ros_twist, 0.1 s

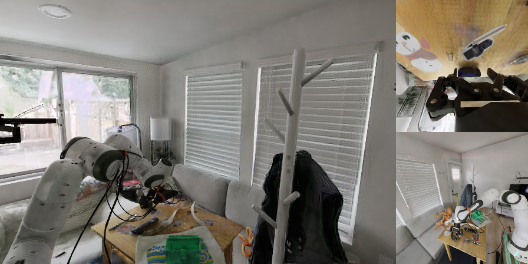R 574 293 15, -5 48 -88, -100 -7 2, 87. Camera -48 -728 622, 70 70 -13, 71 -71 3

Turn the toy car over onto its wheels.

twist: {linear: {x: 0.000, y: 0.000, z: 0.000}, angular: {x: 0.00, y: 0.00, z: 0.00}}
gripper: {position: 0.087}
